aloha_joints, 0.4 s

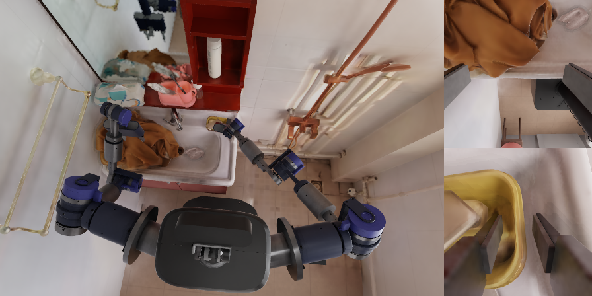R joints 148 -104 -119 -15 -5 47 59, 636 -3 -231, 54 3 -84, -12 -99 -10, 29. L joints 59 83 -92 -110 -12 141 -20, 402 468 23, -2 -1 -100, 1 -100 1, 90. Camera -16 -10 1198, 33 2 -94, 9 -100 1
[1.033, 1.448, -1.611, -1.912, -0.212, 2.455, -0.346, 1.00, 2.584, -1.824, -2.081, -0.258, -0.081, 0.821, 1.027, 0.32]

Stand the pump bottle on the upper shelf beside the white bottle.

[1.028, 1.447, -1.611, -1.909, -0.214, 2.457, -0.346, 1.00, 2.507, -1.780, -2.078, -0.526, -0.096, 0.986, 0.992, 0.31]
